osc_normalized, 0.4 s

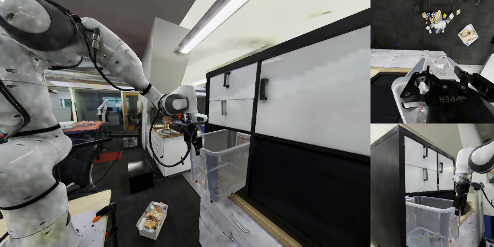R 554 14 278, 14 -1 -99, 1 100 -1, 79. Camera 228 -465 523, 49 86 -15, 87 -49 1

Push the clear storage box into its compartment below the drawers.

[0.350, 0.014, 0.154, -0.001, -0.182, 0.001, -0.82]
